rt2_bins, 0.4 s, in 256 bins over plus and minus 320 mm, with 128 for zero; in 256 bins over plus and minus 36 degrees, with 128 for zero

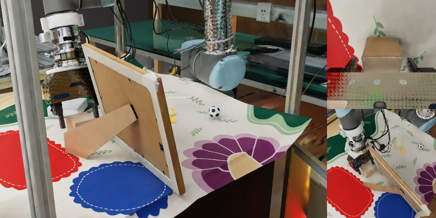R 522 54 46, 6 30 -95, -99 17 -1, 88. Camera 1105 955 477, -66 -67 -35, -71 70 0

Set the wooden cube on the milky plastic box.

0 128 128 128 129 129 128 213
